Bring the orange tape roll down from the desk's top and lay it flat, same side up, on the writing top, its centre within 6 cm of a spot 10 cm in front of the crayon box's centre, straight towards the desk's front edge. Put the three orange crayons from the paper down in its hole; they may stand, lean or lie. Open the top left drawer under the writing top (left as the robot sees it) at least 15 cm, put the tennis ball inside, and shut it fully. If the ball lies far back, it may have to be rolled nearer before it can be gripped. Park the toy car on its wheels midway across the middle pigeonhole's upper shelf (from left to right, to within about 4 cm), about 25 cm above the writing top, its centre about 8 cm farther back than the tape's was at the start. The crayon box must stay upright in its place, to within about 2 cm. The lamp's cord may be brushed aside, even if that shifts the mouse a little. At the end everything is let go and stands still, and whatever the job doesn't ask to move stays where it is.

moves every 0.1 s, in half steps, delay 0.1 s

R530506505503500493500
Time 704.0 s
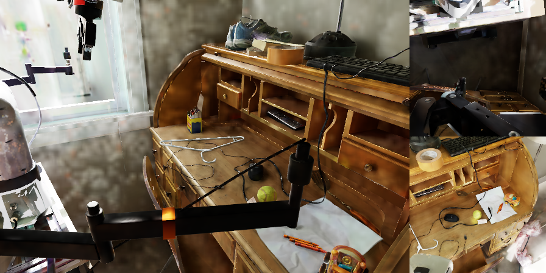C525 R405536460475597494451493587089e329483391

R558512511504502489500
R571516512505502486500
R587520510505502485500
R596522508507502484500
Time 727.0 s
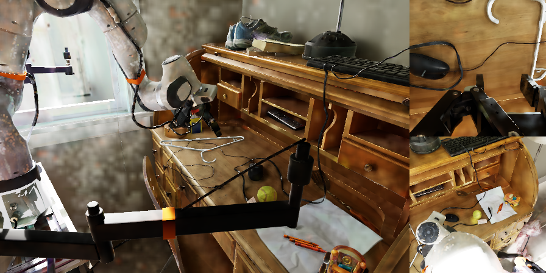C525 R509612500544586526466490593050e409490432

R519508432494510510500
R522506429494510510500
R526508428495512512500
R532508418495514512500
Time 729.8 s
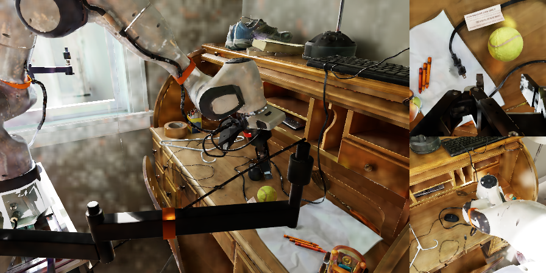C525 R545613424530595501516494599050e421499409

R543526439498510511500
R545532438500510510495
R547538436501512512495
R551544426501514512500
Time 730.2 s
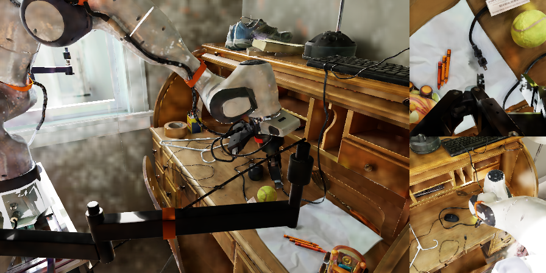C525 R550614415527596498522496597047e424503408

R544540442500510510500
R545548440500510510500
R545556440500510510500
R549560431501514512500
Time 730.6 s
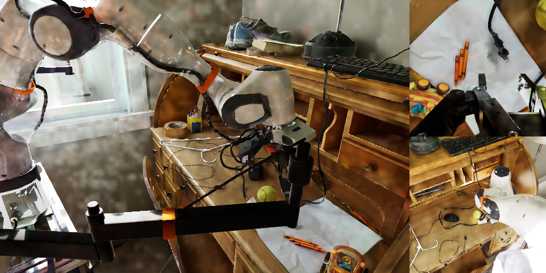C525 R555617404523597496530497596045e429511405

R542554445500510510500
R541556449500510510500
R537556458500510508500
R534554461500510508500
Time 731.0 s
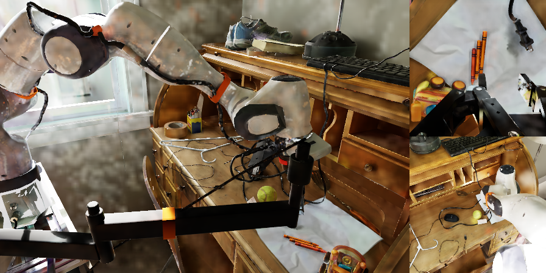C525 R560622396520598494535498594045e433518404

R526548471499508506500
R522548478501506506500
R517546486501504506500
R514544489
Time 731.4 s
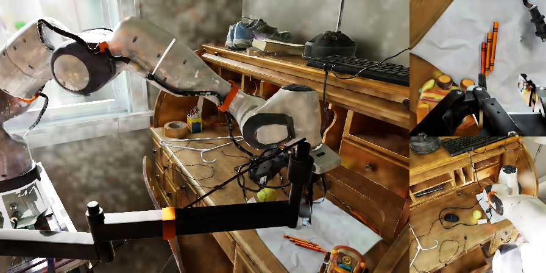C525 R563626391518598494538499593045e436525403

R510538491
R507538494
R505538495
R503540495
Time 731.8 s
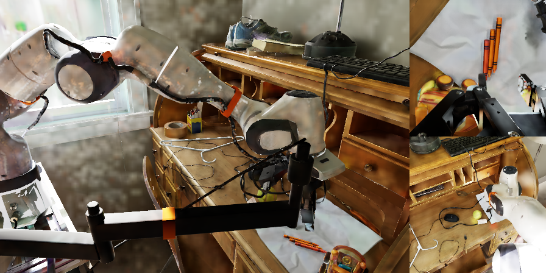C525 R564629390518598494539499592045e438530402

R503540495
R501538496
R500534498
R500528498
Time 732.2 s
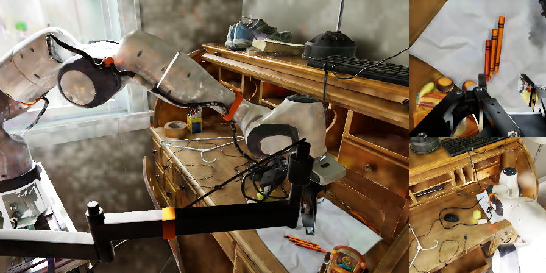C525 R565631389518598494539499592045e438532402

R498524500
R498522500
R496522501
R496522501
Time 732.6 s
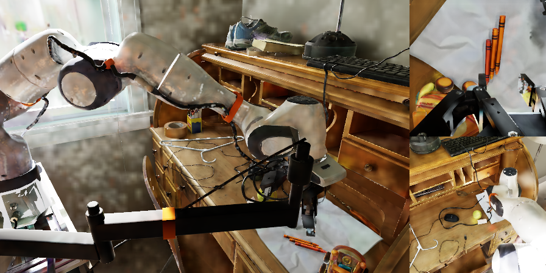C525 R565632389518598494539499592045e439533402

R498520500
R500514500
R502508501
hold
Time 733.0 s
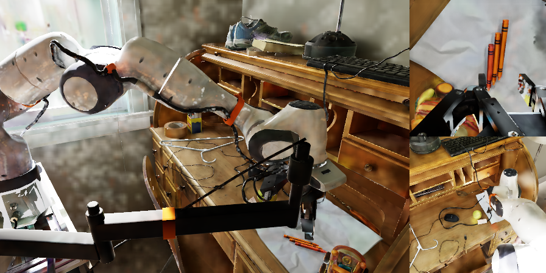C525 R565635388516599494539499592045e439535402

R500496502
R500496502
R498496499
R498498499
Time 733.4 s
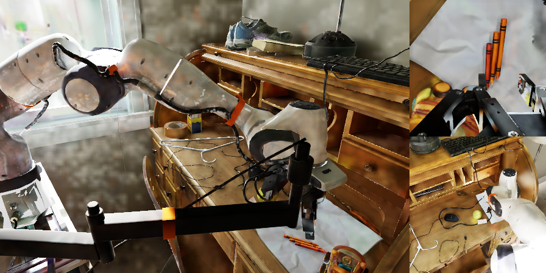C525 R565635389516599494538499592045e439536403

R496500499
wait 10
R500496500
R500496500
R500496500
R500496500
hold
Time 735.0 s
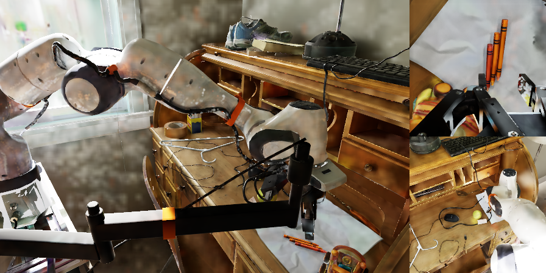C525 R565635389516599494538500592045e439536403

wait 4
R501506498
R505510497500500498500
R507514496
R509518494
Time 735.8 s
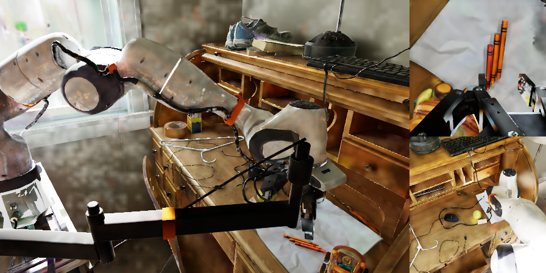C525 R565635389515599494538500592045e439535403

R513522493499498496500
R515524492
R517528494497498495500
R521530493496498493500
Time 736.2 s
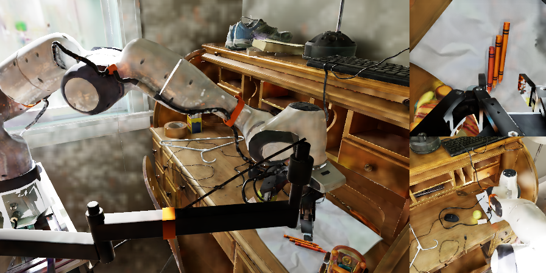C525 R564636388515599494539500592045e439536403

R523528493496498493500
R522530491496498493500
R524530490496498493500
R525528492496498493500
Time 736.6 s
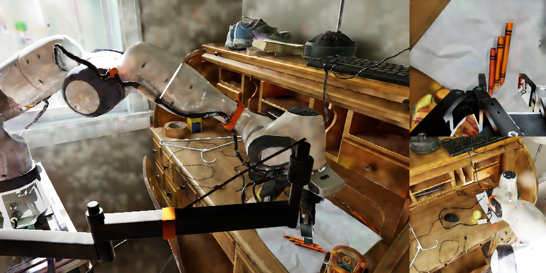C525 R565638388516599494539500592045e440537402

R525528492496498493500
R525528492496496493500
R525526494497496495500
R525528494497496495500
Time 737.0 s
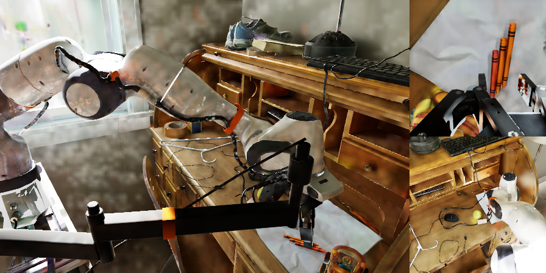C525 R565641388517598494539499592045e440539402

R525530494497498495500
R525528494497498495500
R525526494497498495500
R527524494496498493500
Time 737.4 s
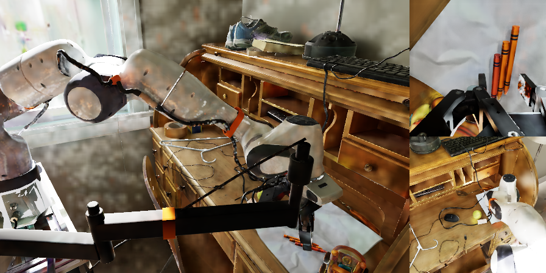C525 R564644388516598494539499592045e440540402

R527524494496496493500
R525524494496496493500
R526524496497496495500
R525524494497498495500
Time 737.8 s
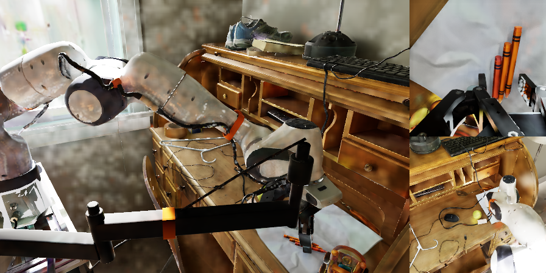C525 R565645388517598494539499592045e440542402

R525524494497498495500
R522528497497496495500
R520532497497496495500
R520534497497496495500
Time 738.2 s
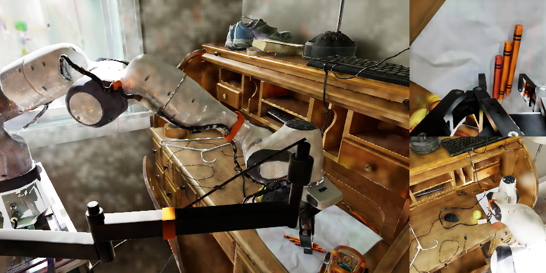C525 R565645387517598494539499592045e441542402

R520538497497496495500
R520542497497496495500
R500500500500500500500
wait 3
R500500498
R500498498
R500498498500500500460
R500498500500500500460
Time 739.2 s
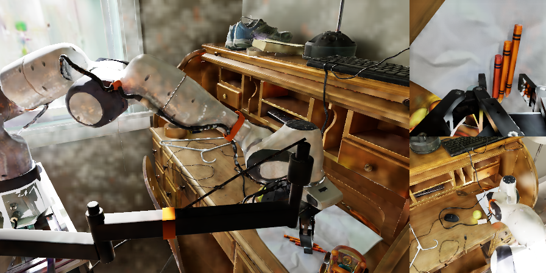C525 R565645387517598494539499592041e441542402

R498498500500500500460
R499500502500498500470
R499502502500498500480
R500502502500498500481
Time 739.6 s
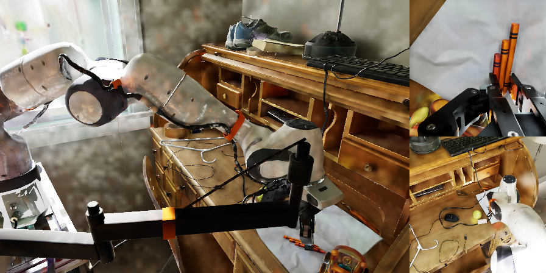C525 R565645387517598494539499592020e440542402

R500502502500498500481
R500502502500498500481
hold
hold
hold
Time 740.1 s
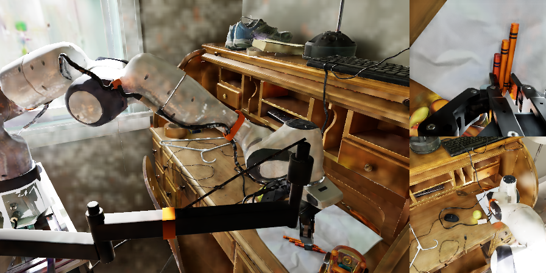C525 R565645387517598494539499592020e440541402

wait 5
R498464500
R496426499
R488380503
R481346507
R463346525
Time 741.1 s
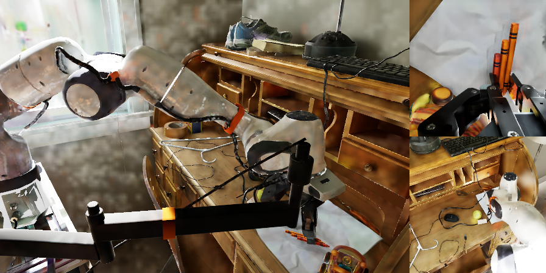C525 R566637388519598494538498592020e439536403

R450360541499498502490
R438396562500494500490
R433428575499492496490
R439450572500490492490
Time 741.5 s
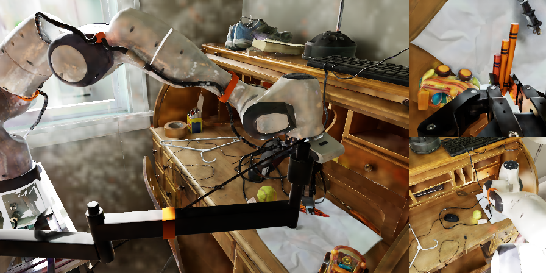C525 R562616395521598495535498594020e433519405

R439468574500490490490
R440478576502492489490
R443480579499490488490
R455480564500494490490
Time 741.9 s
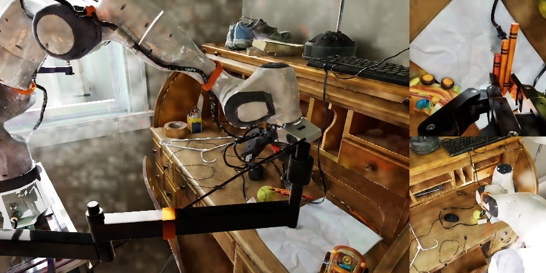C525 R554614407525597497529495596020e428508408

R456478566500494490490
R459478569499494488490
R457478578499494486490
R466480565499496488490
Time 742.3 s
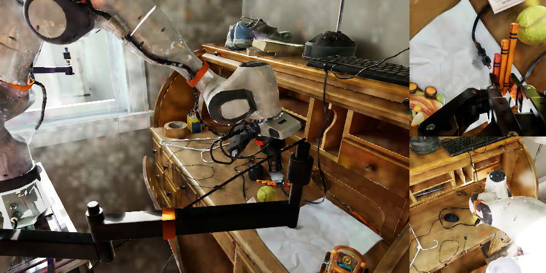C525 R549614416529596499524494597020e423502411

R465478568499496488490
R465478568499494488490
R464478576499492486490
R471478562499494488490
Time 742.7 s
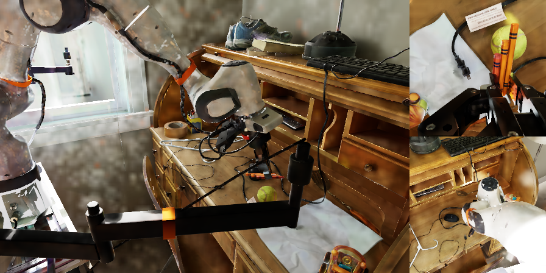C525 R543614427533594501519492598020e420497414

R471478568499494488490
R469476571499494486490
R467476580498494484490
R474476566499496488490
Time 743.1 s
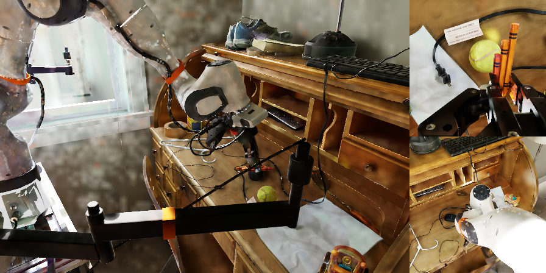C525 R537614437537593503514491599020e416494418

R474476566499494488490
R475474568499494486490
R472476574498492484490
R478478565499494488490
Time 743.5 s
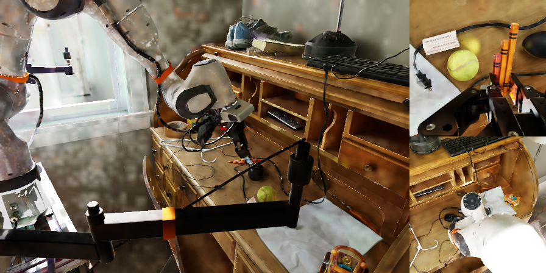C525 R531613448541591505509491599020e413491422

R475478570499494488490
R476476573501494485490
R474476580500492484490
R479478569501494487490
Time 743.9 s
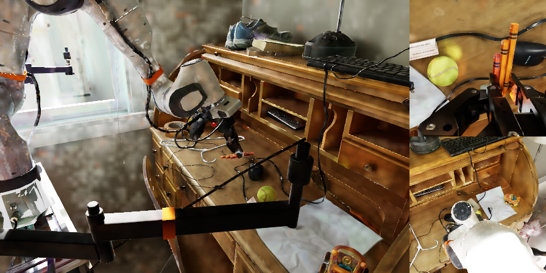C525 R525613460546589507503491599020e410490428

R478478573501494487490
R477476577501492487490
R475476584501490485490
R478478573501492487490
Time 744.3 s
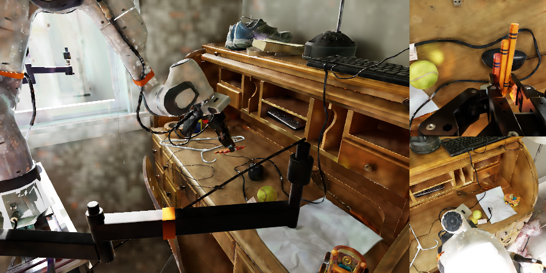C525 R520613469549587509499490600020e407489433

R477478577501492487490
R476478582503492487490
R474478590503490485490
R481482578501492487490
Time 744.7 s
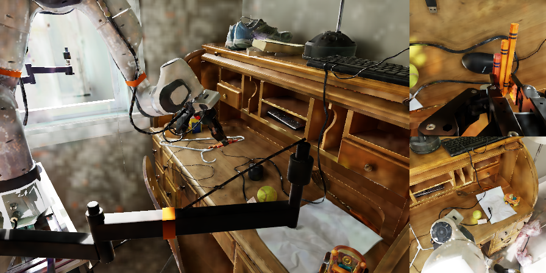C525 R515612479553584511494490599020e402488441

R480486583501490487490
R481488587501490487490
R479490595501488485490
R487494583501490487490
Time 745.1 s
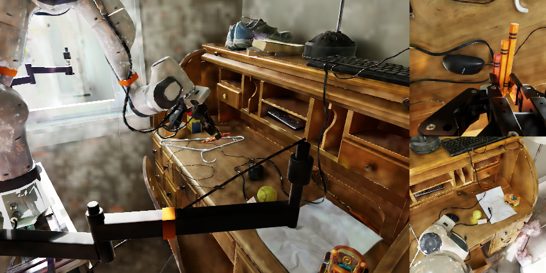C525 R507610491556582515488490599020e396488449

R486494590503490487490
R487492593503490485490
R485490600502490483490
R488490589501490485490
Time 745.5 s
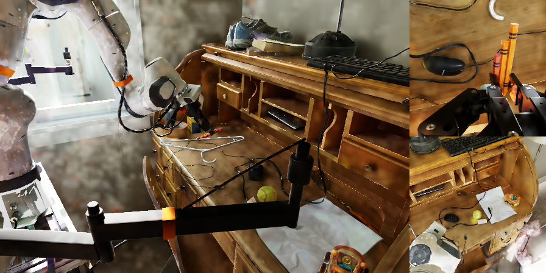C525 R502610501559579518483490598020e391490456

R485492594501490485490
R484490598503488485490
R482488605502488483490
R487488591503490485490
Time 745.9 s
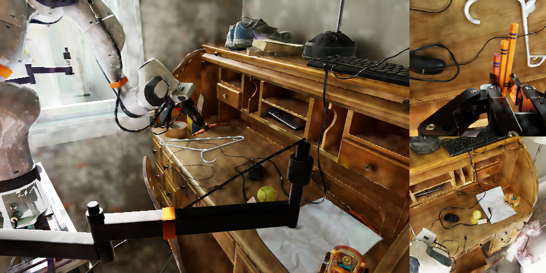C525 R498610510561577520479491597020e385492463

R484490598503490485490
R483488603503488485490
R479486614502486483490
R487486602503488485490
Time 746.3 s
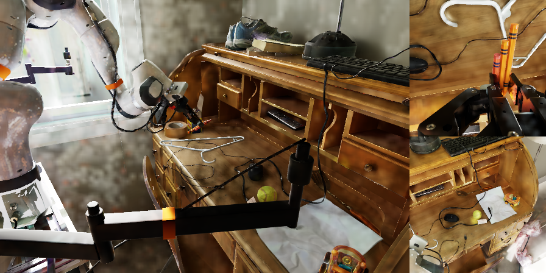C525 R492610519563574523474492596020e379495469

R486486608502488483490
R485486612502488483490
R480484624502486481490
R485486610502488483490
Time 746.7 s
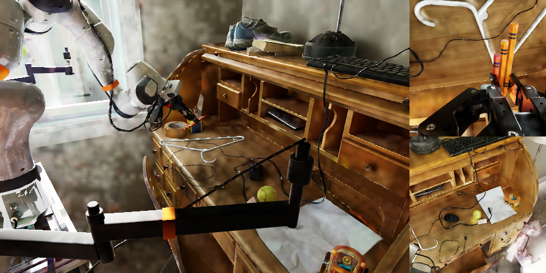C525 R486610531565571527469493595020e372499475

R482486615502486483490
R478486618502486483490
R474486627504484483490
R479486614505486485490
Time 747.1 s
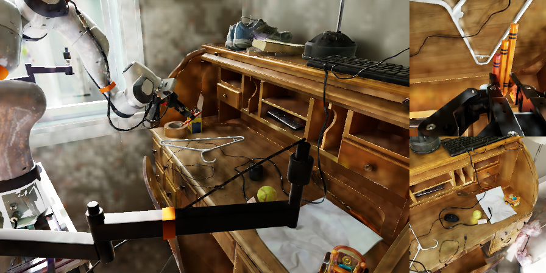C525 R482609541567568530464495593020e366503479

R476488617505486485490
R473488619504486483490
R467488629504484483490
R472490616503486485490
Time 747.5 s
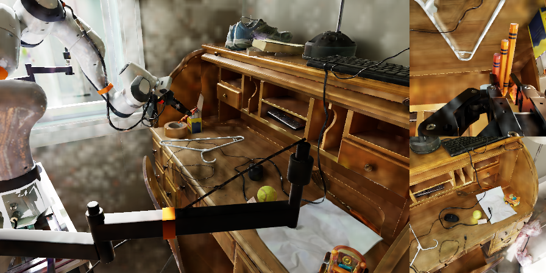C525 R477608552569564534459496591020e361508483

R466492619503486485490
R467494621503486485490
R462494628502486483490
R460506627502484483490
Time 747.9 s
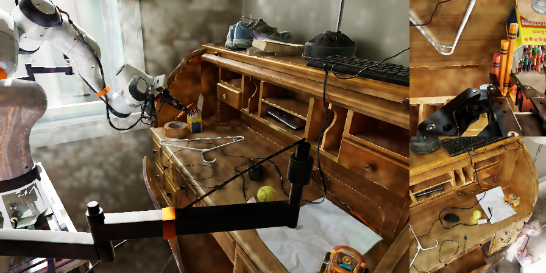C525 R472607563570560538454497589020e356514486

R459518621502484483490
R465538603501488487490
R470548591502492489490
R475568576503494493490
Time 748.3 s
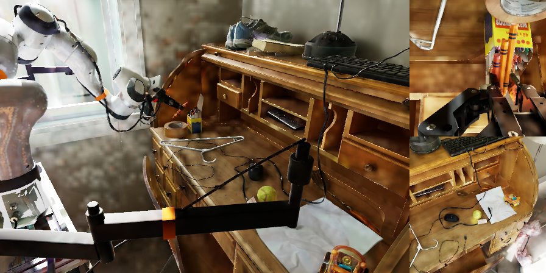C525 R468611572571557541450500587020e351522490

R476578565501494496490
R476582557501494496490
R478570555501494498490
R477560553504492499490
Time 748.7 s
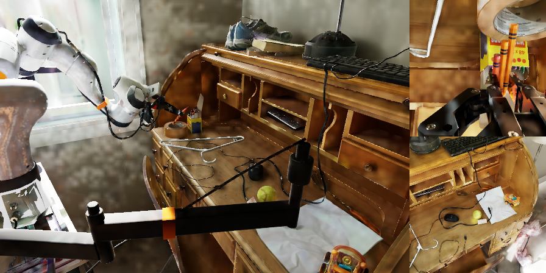C525 R467620573573556540451502587020e349530493

R475552553504492499490
R475546553504492501490
R477544551504492501490
R477540551506492501490
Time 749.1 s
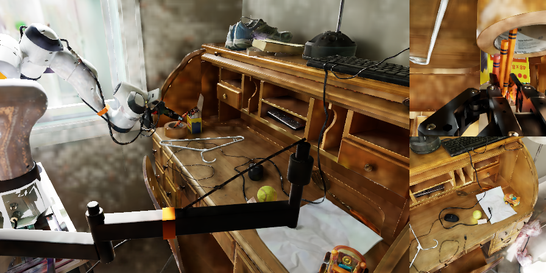C525 R467625574573555540451503587020e349536494

R477538549506492501490
R477538549504492501490
R475540549504492501490
R475536549504492501490
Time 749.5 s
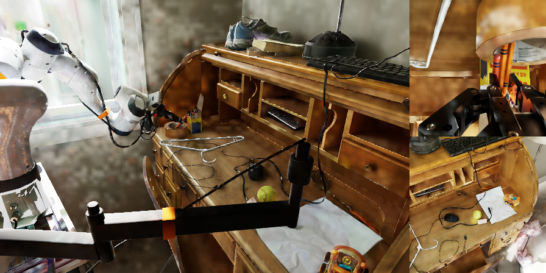C525 R467628574574555540451502587020e348539495

R474534547505492503490
R476532545505492503490
R476526545505492503490
R476522547505492503490
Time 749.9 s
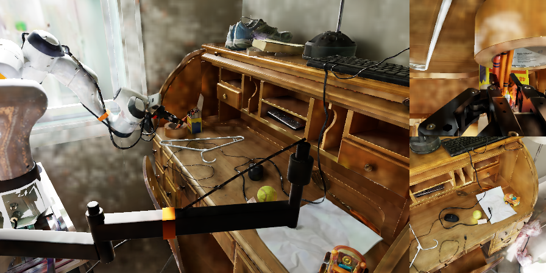C525 R467629574574554540451502587020e348541495

R476520547505492503490
R476520547505492503490
R481518541502492501490
R489512533502494501490
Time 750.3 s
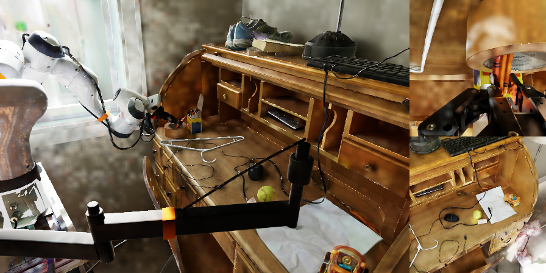C525 R465631577573555541450501586020e348541495

R497506521
R500500510
R503498503
R500496498
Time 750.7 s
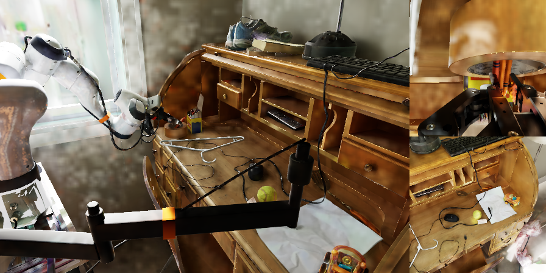C525 R464632580572554544448500585020e349543496

R497498497
R495498497
R495500497
R495500497
R495498497
R497498497
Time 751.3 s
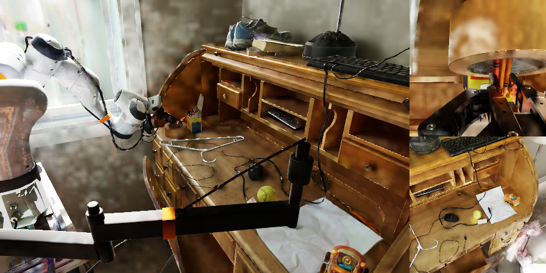C525 R464632580572554544448500585020e349543496

R497498497
R497498497
R497498497
R497498497
R497498497
R497498497
R497498495
R497498495
R499500496
hold
